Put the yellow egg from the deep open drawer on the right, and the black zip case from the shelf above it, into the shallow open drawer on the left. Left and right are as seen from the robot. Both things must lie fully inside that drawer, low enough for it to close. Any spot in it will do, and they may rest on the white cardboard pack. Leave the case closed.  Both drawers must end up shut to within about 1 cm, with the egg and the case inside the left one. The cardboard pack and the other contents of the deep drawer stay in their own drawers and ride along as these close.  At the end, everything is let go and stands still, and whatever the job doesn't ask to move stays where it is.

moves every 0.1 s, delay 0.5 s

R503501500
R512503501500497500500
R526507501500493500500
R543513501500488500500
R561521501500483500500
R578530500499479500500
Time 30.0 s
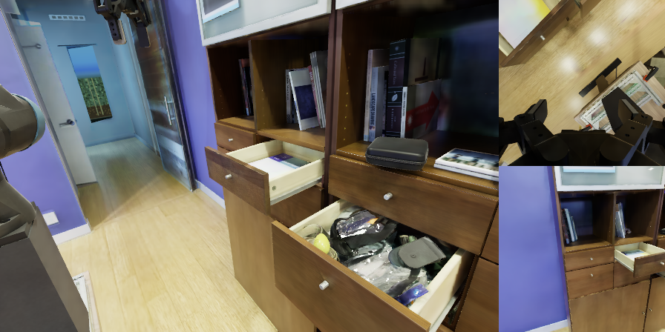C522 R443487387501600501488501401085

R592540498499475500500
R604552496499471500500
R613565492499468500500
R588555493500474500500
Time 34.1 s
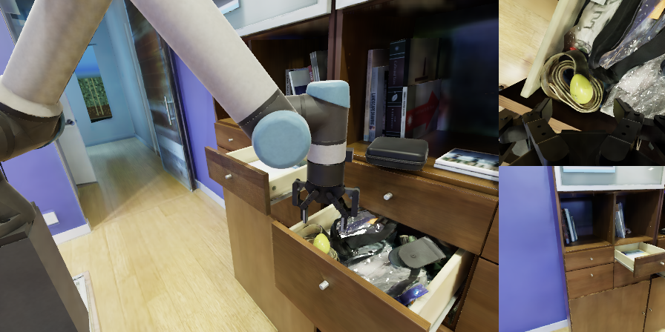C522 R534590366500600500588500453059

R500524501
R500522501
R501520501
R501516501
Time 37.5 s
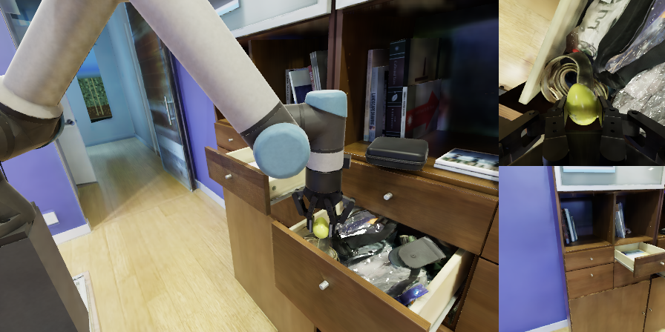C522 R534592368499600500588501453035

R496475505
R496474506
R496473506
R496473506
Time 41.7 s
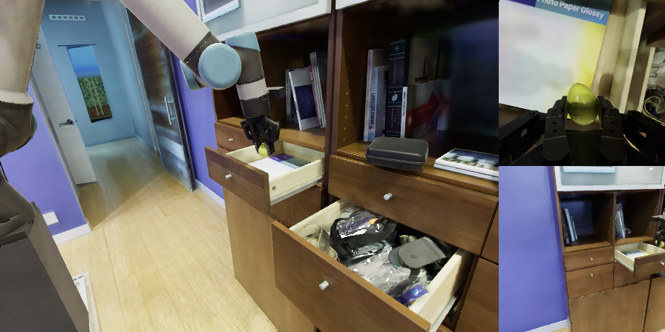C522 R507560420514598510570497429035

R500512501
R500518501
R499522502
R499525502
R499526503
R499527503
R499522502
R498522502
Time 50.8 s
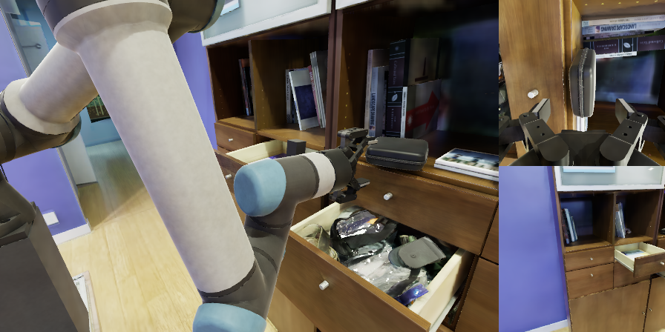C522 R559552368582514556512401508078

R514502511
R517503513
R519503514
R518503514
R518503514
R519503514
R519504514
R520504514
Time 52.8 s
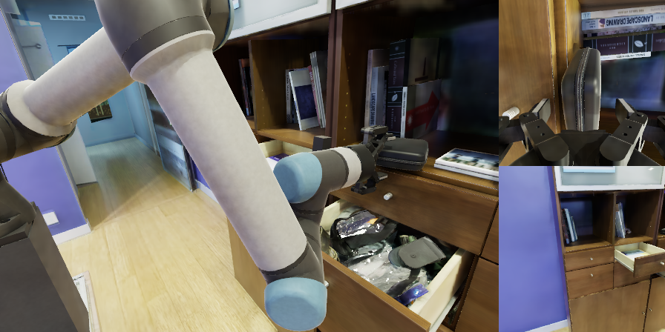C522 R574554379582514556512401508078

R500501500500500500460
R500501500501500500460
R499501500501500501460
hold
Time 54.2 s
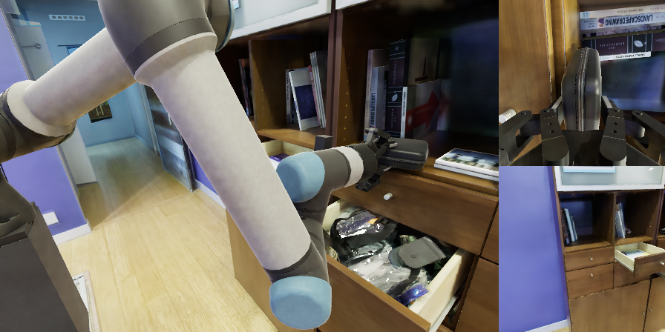C522 R575554380582514556512401508042

R483489487497500502490
R481489486497500502490
R480490486497500502490
R479490487496500504490
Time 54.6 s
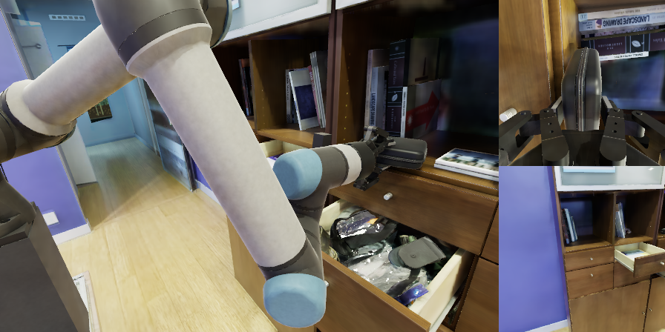C522 R573552379581515556513401508042

R478490488495500505490
R478490489495499506490
R477490489494499506490
R477490490494499507490
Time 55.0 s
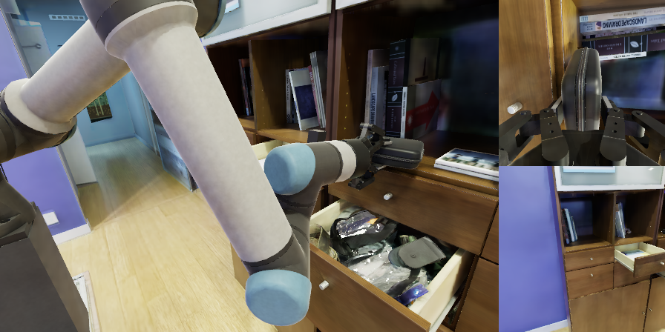C522 R569551376581518556516402510042

R477490490494500507490
R481491491495500506490
R481490492495500506490
R480490492494500506490
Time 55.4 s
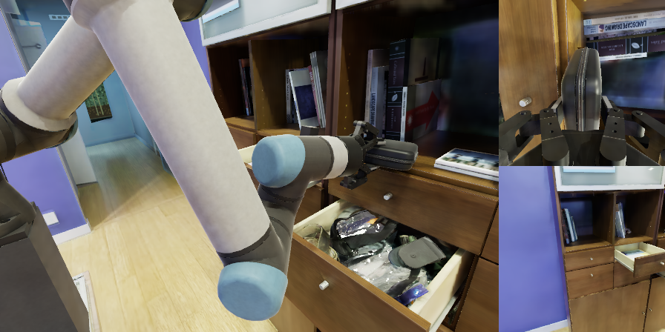C522 R564550374580525555521403513042

R479489492493500507490
R478488492493500508490
R478488492493500508490
R481489494494500507490
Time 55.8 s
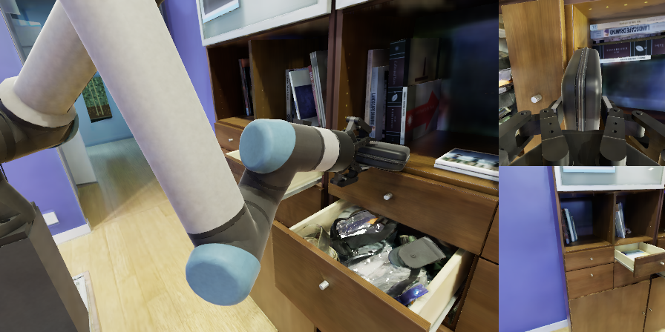C522 R558549372578532554527405517042

R482486495494500507490
R482484496493500508490
R482482496493500508490
R482481497492500509490
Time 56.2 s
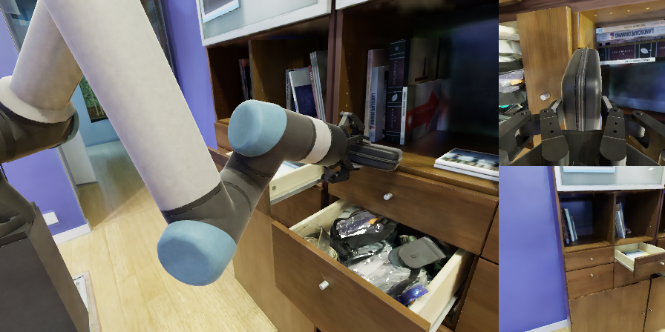C522 R553548370575540553533408522042

R481480498492500509490
R485483499494500507490
R485482500494500507490
R486481500494500507490
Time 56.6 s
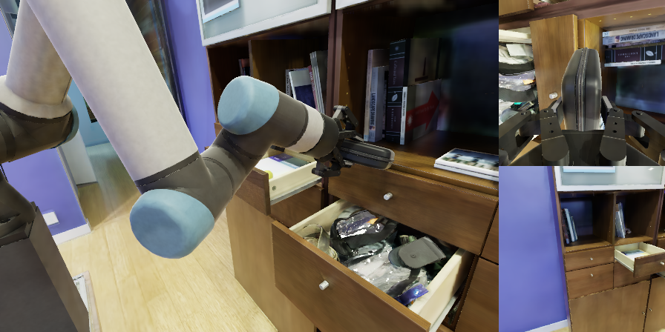C522 R549545369572548550540412526042

R486479501493500507490
R485478501493499508490
R485477501493499508490
R487479501494499507490
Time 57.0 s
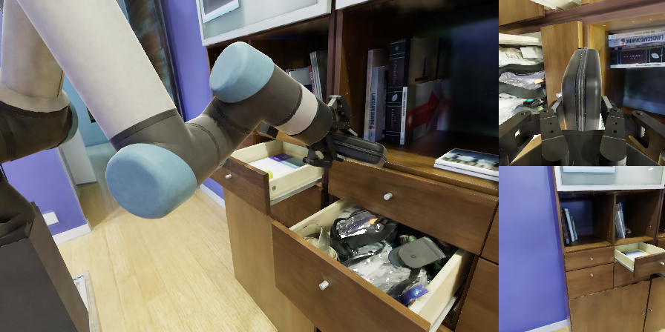C522 R545542369568556548546417531042

R490484501495500505490
R493488501497500503490
R496492501
R498494501
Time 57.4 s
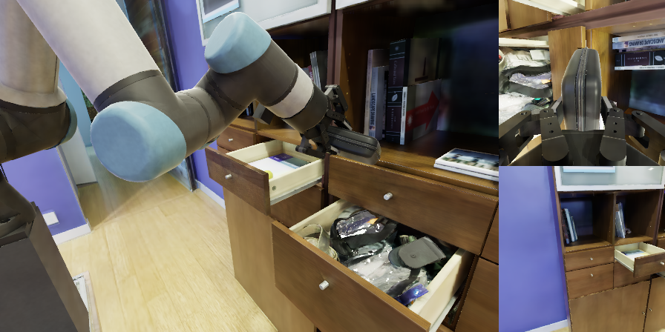C522 R542538369564563545552422535042

R499495501
R499496500
R500496500
R500497500
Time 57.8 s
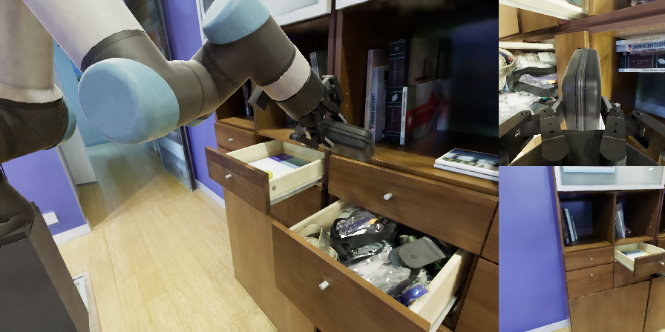C522 R540535369561567543556426537042

hold
hold
hold
hold
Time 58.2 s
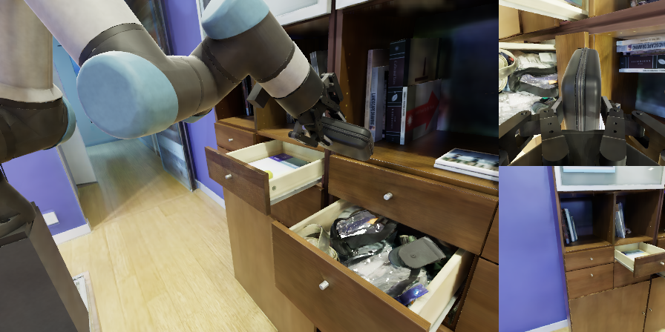C522 R539534369561567542556426538042

hold
R498503507
R493508526498499502490
R484516554497497504490
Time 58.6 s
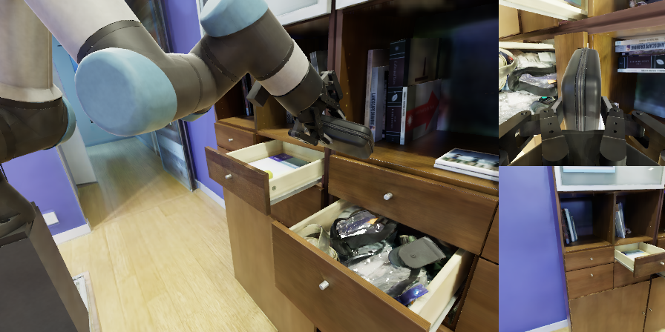C522 R539534369561567542555426538042

R472525585495496506490
R457533612493495508490
R462528594494496506490
R450531607492495506490
R437532614491495505490
R447526591493496504490
R435527597492496504490
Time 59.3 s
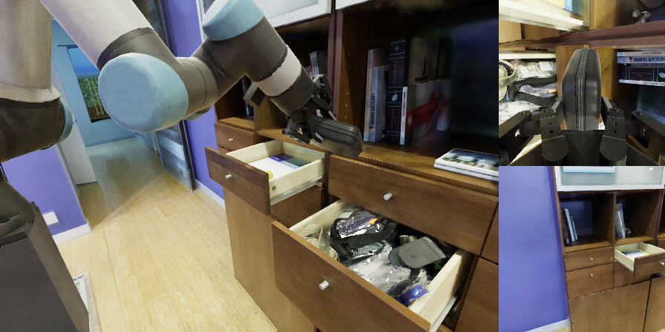C522 R535537383558570542557429542042

R428525595492496503490
R422525594492496502490
R424522584492496500490
R438517565494497500490
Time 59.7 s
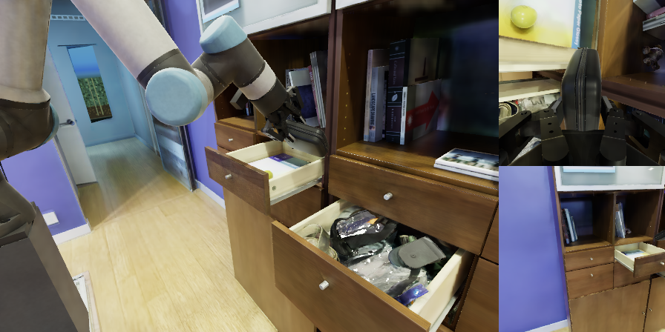C522 R524544410553575539558434549042

R457512542496498500490
R474508524
R486506512
R493504505
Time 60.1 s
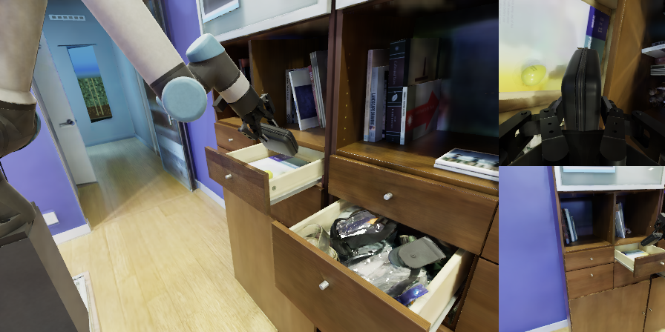C522 R507549432550579536557439555042

R497504502
R499503500
R500502499
hold
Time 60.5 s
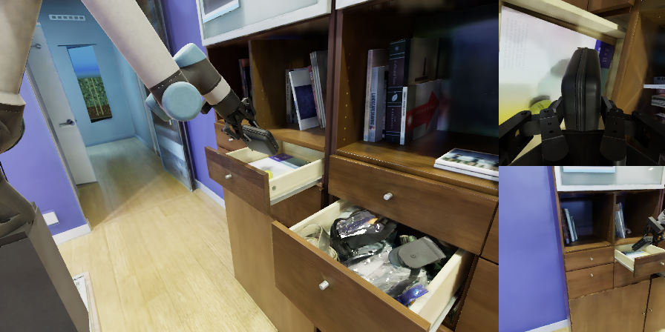C522 R497551442549580534556440558042

hold
hold
hold
hold
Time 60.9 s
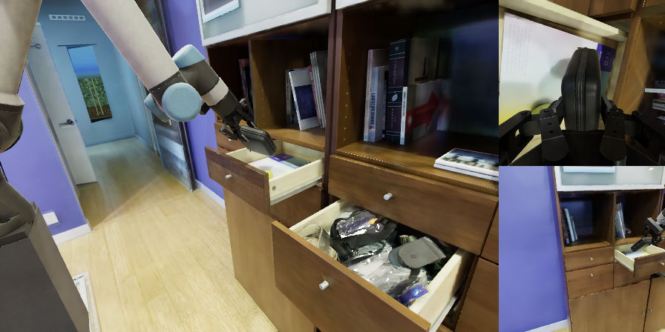C522 R496552443549580534556441558042

hold
hold
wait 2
R502504504501500499490
R504508508501500498490
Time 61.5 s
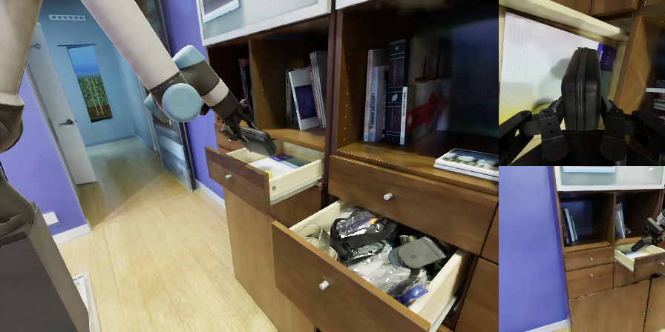C522 R497552443549580534556441558042

R506513511502500497490
R508516514502500496490
R509517515503500496490
R510517516503500495490
R508514513502500496490
R509514513503500496490
R509514513503500496490
R510515514503500496490
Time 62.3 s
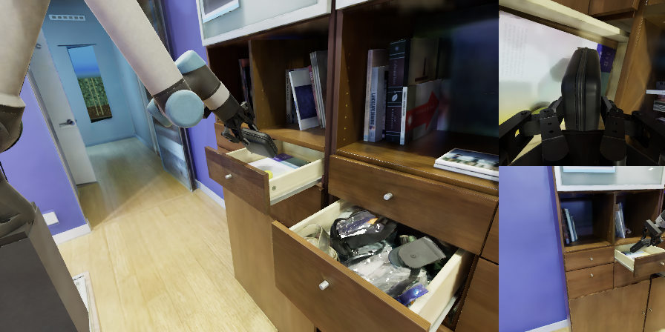C522 R498555445551579535555439557042

R511516515503500495490
R510514514503500496490
R512512514504500495490
R514511514504500494490
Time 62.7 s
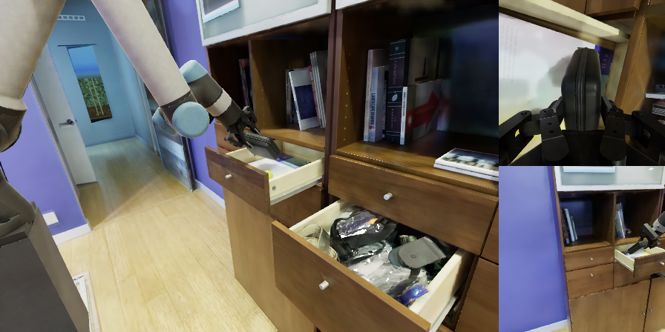C522 R500559448553576537553436556042

R516511514505500493490
R517511515505500492490
R515509513505500493490
R513509512504500494490
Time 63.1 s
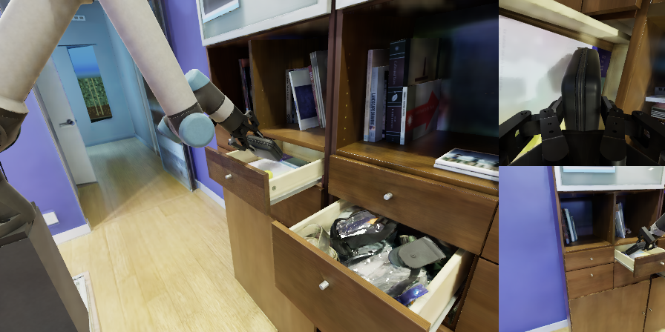C522 R502563451556573539550433554042

R512510511504500495490
R509508508503500497516
R506506506502500498516
R503503504501500499516
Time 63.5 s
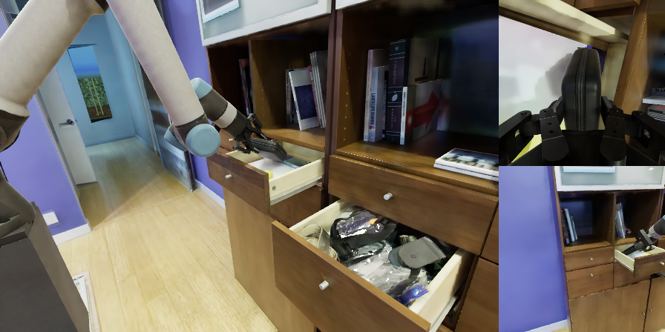C522 R506565454560568541546428552042

R502502503501500499516
R501501502500500500516
R501501502
R500500502
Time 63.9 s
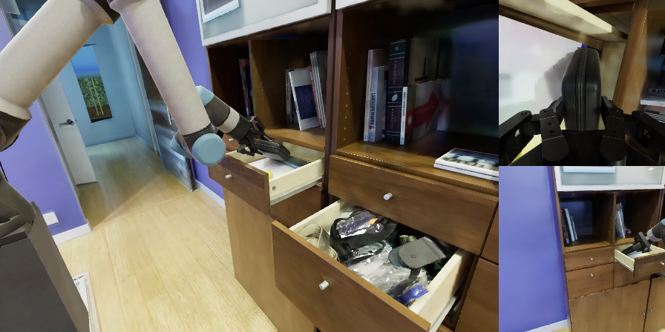C522 R509567456562565543544425550042

hold
hold
hold
hold
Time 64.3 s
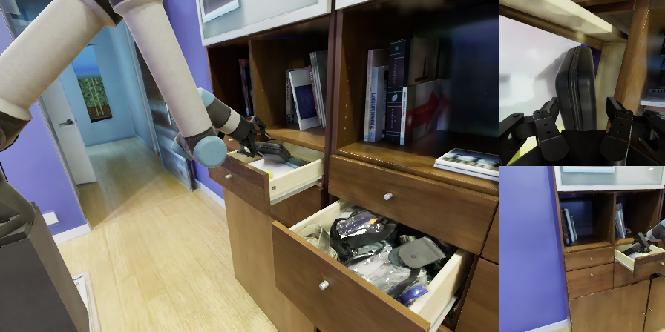C522 R509567456563565544543425549058

hold
R501506499501502502522
R502512499501504505522
R503518499501505508522
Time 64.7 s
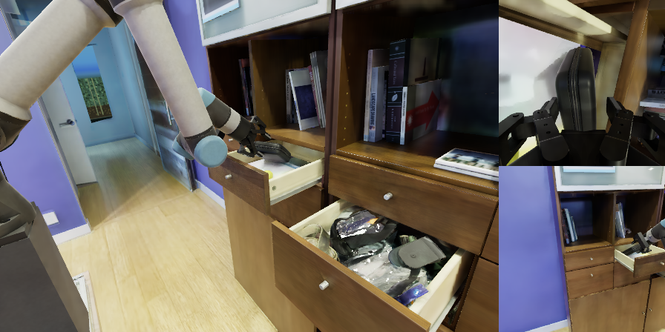C522 R509568456562565544544425549058

R504522498501507510522
R503520499501506510511
R502518497500506510505
R500516496500505510505
R496515492497505512505
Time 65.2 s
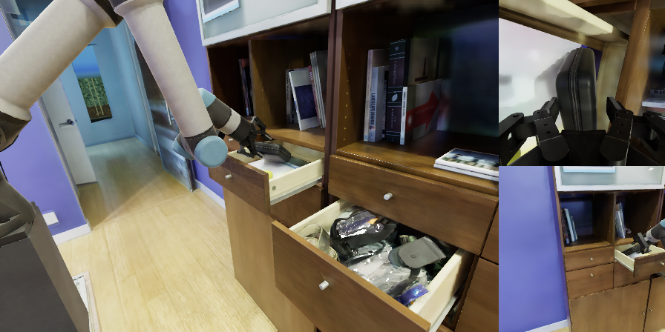C522 R509569456562566543546426548069

R492514489495505514505
R492510490496504512500
R490507489493503513500
R487505488492502514500
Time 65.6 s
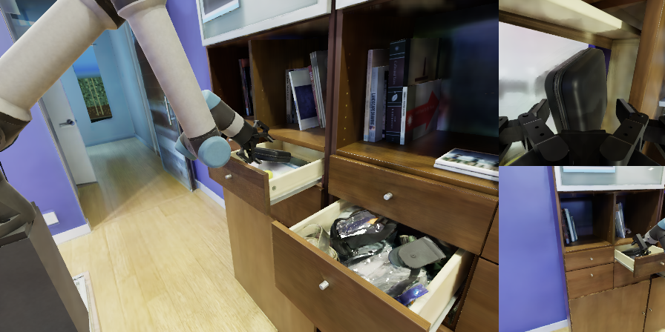C522 R510574456558571540555430545080

R488500489491501514500
R488496490491501513500
R491489492494500509500
R494482495496500505500
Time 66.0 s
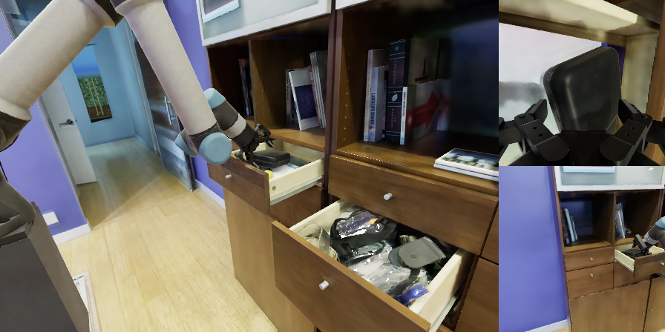C522 R508578454551578536564438546085

R497477497
R498475498
R498474498501500499500
R498473498
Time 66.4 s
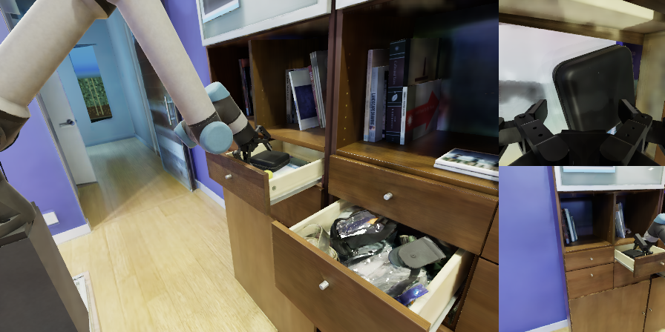C522 R505578452542586529571449549085

R499478499
R497479497502500498467
R495479496502500497467
R493478494503500497467
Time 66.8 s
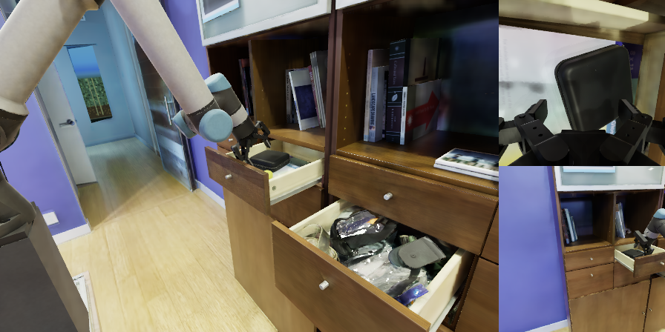C522 R504573451540587528572451550085

R492477493503500496490
R491476493503500496479
R492478494503500496494
R492479493503500495460
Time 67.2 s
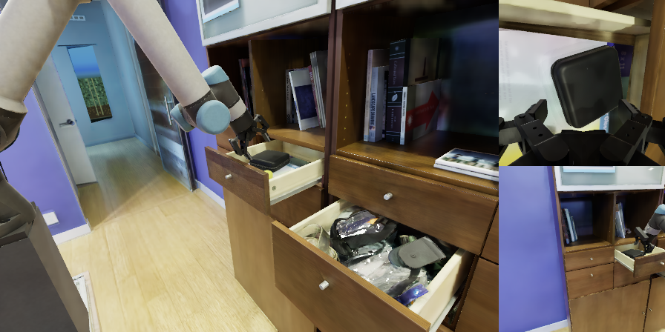C522 R504568451541586529571450549085

R491479493504500495460
R490478492504500495460
R489478491504500494490
R489477491504500494460
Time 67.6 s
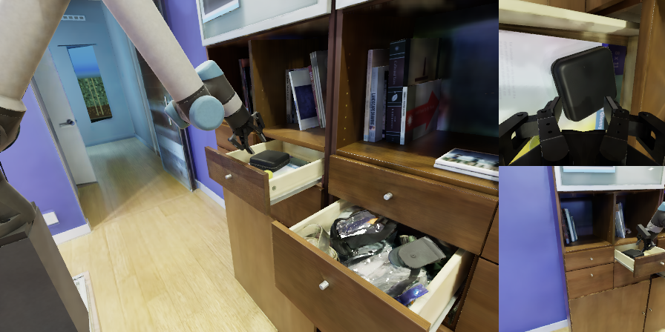C522 R502563450544584530569447548052

R489477491504500494475
R488477491504500494488
R490480492504500495488
R493485494503500496500
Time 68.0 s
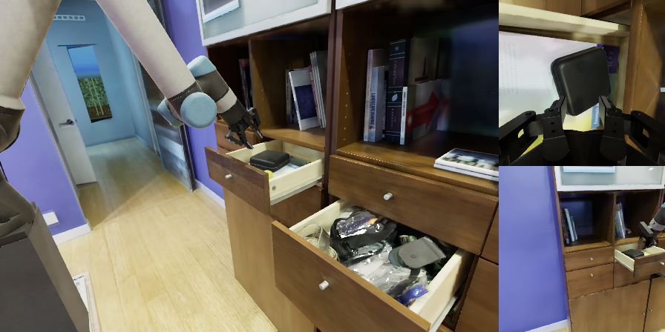C522 R499559448547582533567443547025

R495490496502500498500
R498494497
R499496498
R499497498
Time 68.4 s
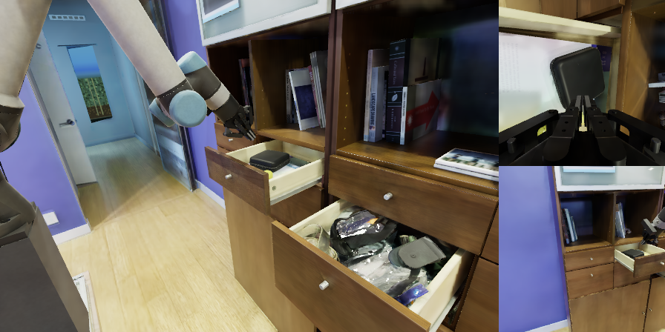C522 R497554446551579535565438545001

R500498499
R500498499
hold
R496501496
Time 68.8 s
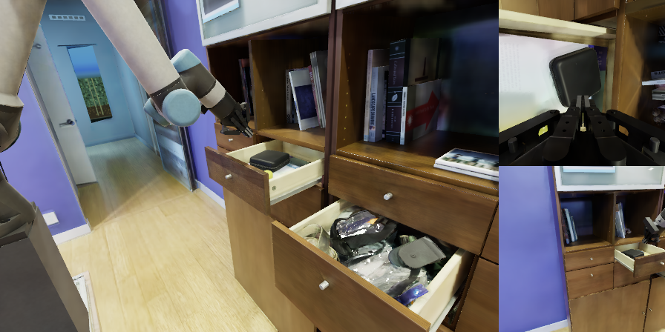C522 R496552446552577536564436544001

R486507488501500499499
R471514477502500498499
R454519464502500496499
R439520454503500495499
R428518448503500495499
R424512448503500495499
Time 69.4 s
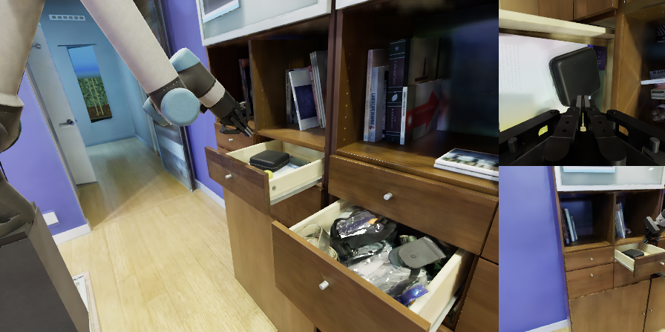C522 R495551445553577536563436543001

R429505453503500496499
R442501464502500497499
R461500476
R476501486
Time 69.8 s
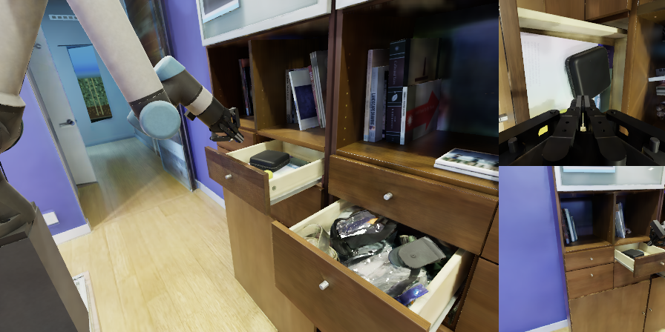C522 R484555436555574538561433542001

R488502493
R494503497
R497503499
R498503499
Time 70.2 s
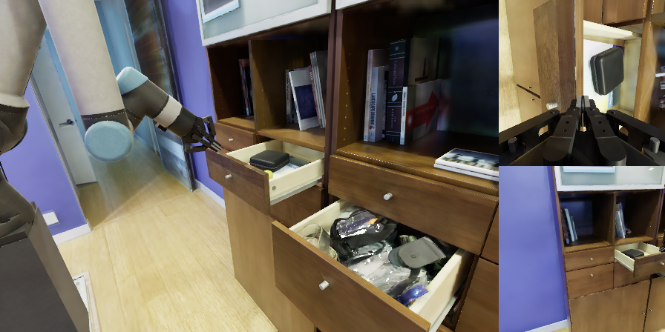C522 R468556426558571540559430540001

R499503500
R500502500
hold
hold
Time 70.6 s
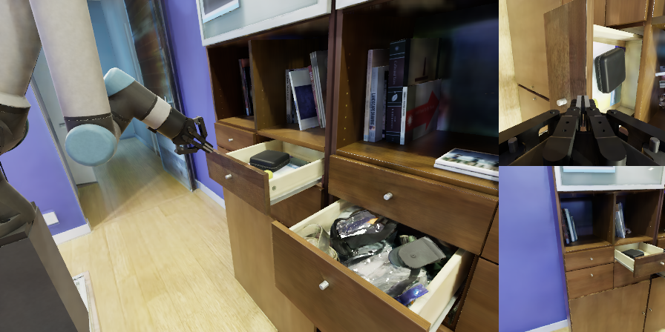C522 R465556424559570540558429540001

hold
hold
hold
R501505501
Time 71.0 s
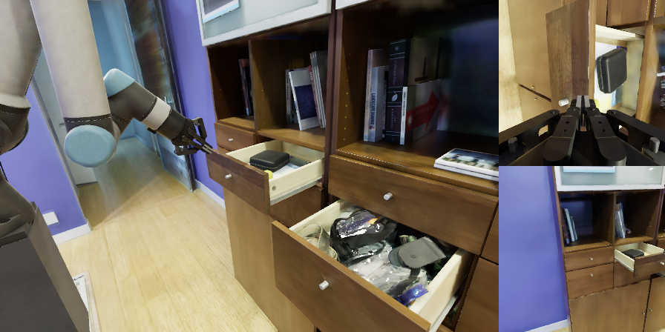C522 R465556424558571540558429540001

R502511501
R502517502
R503521502
R503523502
R503523502
R503524502
R503522502
R503521503
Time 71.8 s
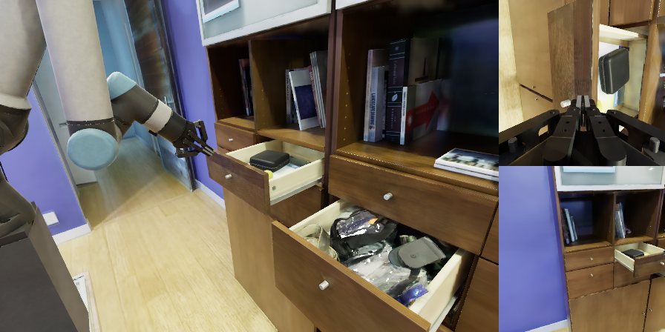C522 R465559424558571540559430540001

R504520504
R506517505
R507514506
R511510508
